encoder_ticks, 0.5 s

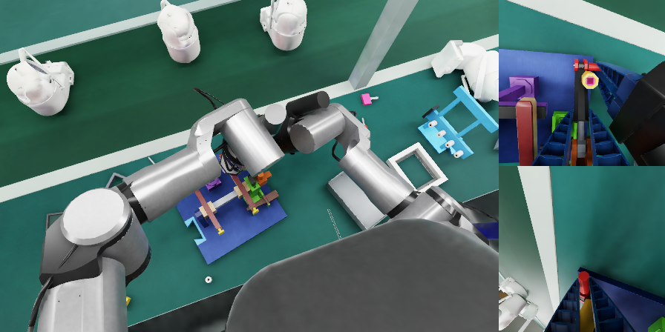R joints -33 -24 19 -72 -47 57 -3, 486 -87 34, 39 44 -81, -85 -17 -50, 12. L joints -81 14 -76 -67 63 72 -2, 421 -66 93, 23 -3 -97, 30 -95 10, 20. Camera 144 23 878, 31 -11 -94, -33 -95 0
1674,1779,2262,1224,1515,2694,2014,12,1122,2203,1181,1290,2766,2863,2026,20

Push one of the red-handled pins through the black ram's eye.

1673,1778,2262,1224,1517,2695,2016,0,1122,2203,1181,1290,2765,2863,2026,0
